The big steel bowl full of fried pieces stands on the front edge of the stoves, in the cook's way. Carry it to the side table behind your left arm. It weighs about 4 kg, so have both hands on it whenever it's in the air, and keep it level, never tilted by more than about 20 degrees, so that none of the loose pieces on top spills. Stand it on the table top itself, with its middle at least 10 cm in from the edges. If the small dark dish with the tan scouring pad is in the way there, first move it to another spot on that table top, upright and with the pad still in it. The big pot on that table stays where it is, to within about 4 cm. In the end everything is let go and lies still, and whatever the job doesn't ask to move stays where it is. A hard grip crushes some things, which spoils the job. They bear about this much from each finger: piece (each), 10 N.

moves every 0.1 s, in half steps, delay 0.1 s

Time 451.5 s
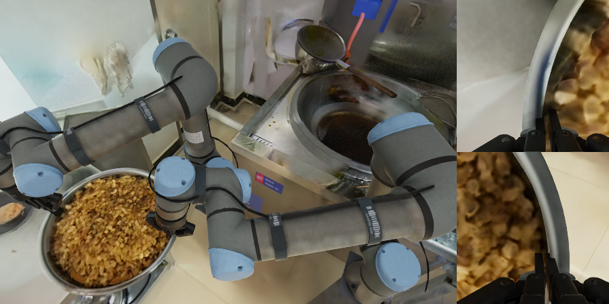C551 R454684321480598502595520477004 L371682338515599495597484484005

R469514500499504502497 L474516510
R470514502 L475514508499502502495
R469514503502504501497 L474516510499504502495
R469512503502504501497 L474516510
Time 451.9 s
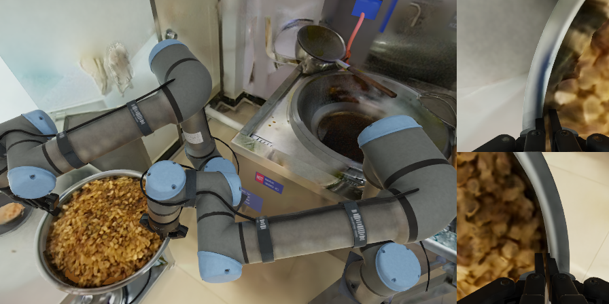C551 R450687321480598501595519475004 L367684340515599494597484483005

R472512503 L477516509500504500495
R470510502499504502497 L477512509
R469510503 L476510511500504500495
R467508506500504503497 L473512514
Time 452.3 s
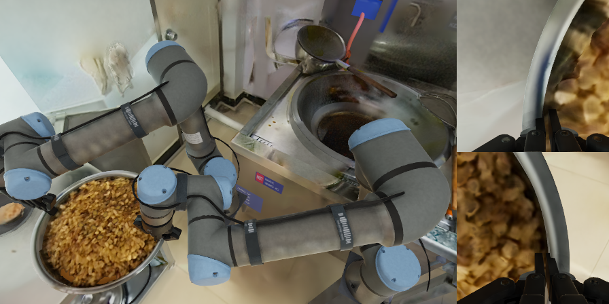C551 R445690322481598502594519473004 L363687342515599494597484480005

R468508505500504503497 L474512513498504499495
R467508506 L473514514500504500495
R467510506499504502497 L474512513
R468510507499504502497 L474512513500504500495
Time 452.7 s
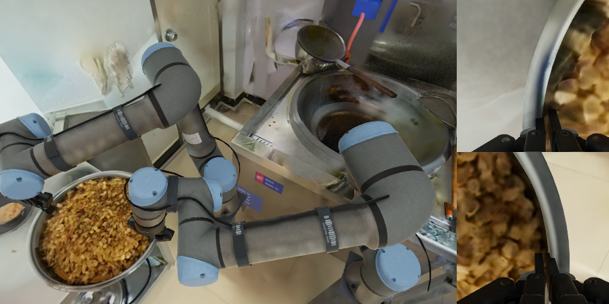C551 R440693322480598503594519471004 L358690345515599494596484478005

R471508504 L477510512
R471506507502504501497 L479510513498504499495
R469504506 L477508515
R467506509502506501497 L475508518499504502495
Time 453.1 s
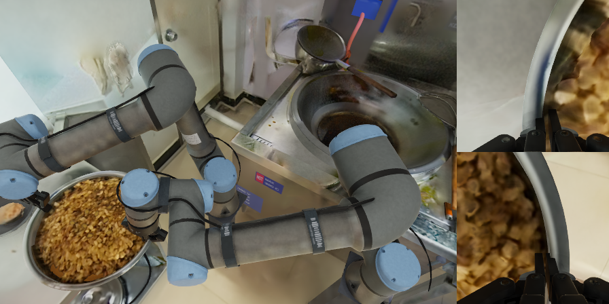C551 R434695323481598503593519469004 L353693348515599493596484476005

R467506509 L475508515499504502495
R468506510 L475510515
R470506512500504503497 L475510515498504499495
R468506510 L476510517498504499495
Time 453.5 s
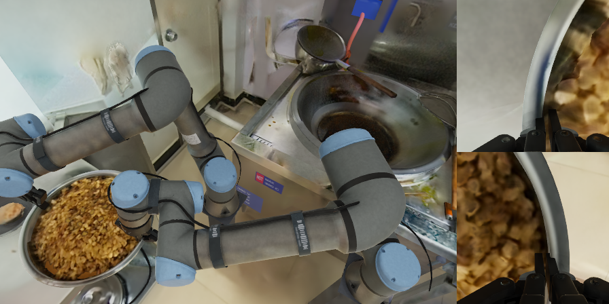C551 R429697325481598504592519467004 L348695351514599493595484474005

R470504509500506503497 L477508515
R471504510 L476506517500504500495
R470504512500504500497 L478506518
R469504513500504500497 L476508519500504500495
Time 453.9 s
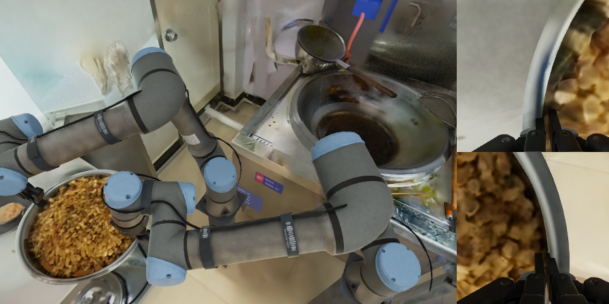C551 R424699326480598504591520464004 L344696354514599492594484471005

R467506512 L475508518500504500495
R468504510500504503497 L476508517
R467504512500504503497 L475508518498504499495
R470504512 L476508519498504499495
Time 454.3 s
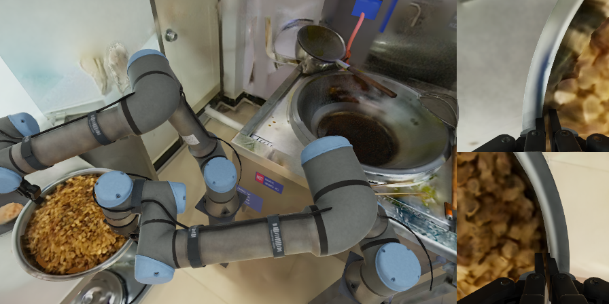C551 R419701327481598504591519462004 L340698357514599492594484469005

R470504512502504501497 L479508516
R473506511502504501497 L479508516500504500495
R471506513502506501497 L479510516
R469506513 L478510518500504500495
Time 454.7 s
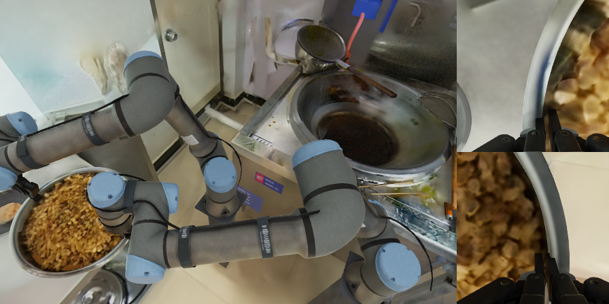C551 R415703329481598505590520460004 L336700360514599492593484467005

R469506513499504502497 L476510519499504502495
R470506514499504502497 L476510519
R470506514 L478510518498504499495
R471506513502504501497 L479508516
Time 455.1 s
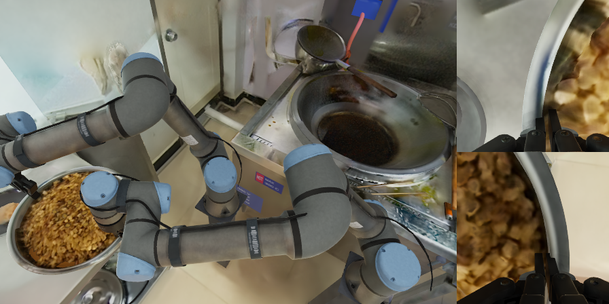C551 R410705331481598505589519458004 L332702364513599491592484465005

R473506511 L480508518498504499495
R481502508 L490504510
R485504506499502502497 L489508507
R486508507 L492510504500502500495
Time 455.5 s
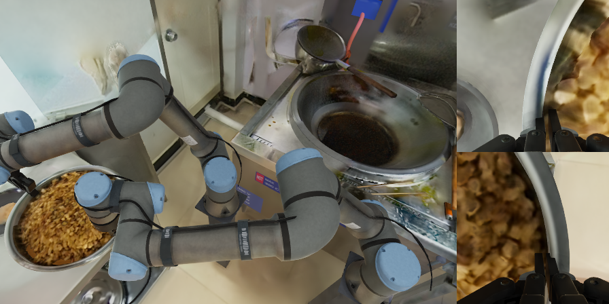C551 R406706332481598506588519457004 L328703367514599491592484463005

R485512509500504503497 L489514507
R484510507 L491512508
R486506507 L492512506
R486506507 L492510506
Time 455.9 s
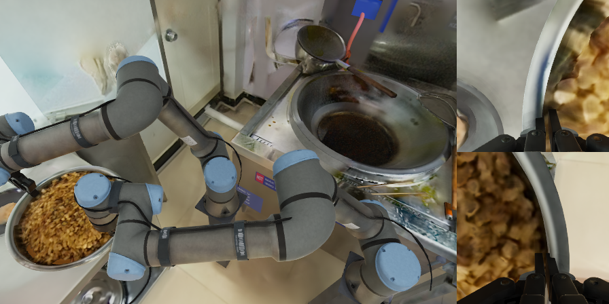C551 R404710333481598506587520455004 L326706369514599491591484462005

R488504505 L493508505500502500495
R488502505499502502497 L493508505
R489502504 L495506503
R491502505 L496506505
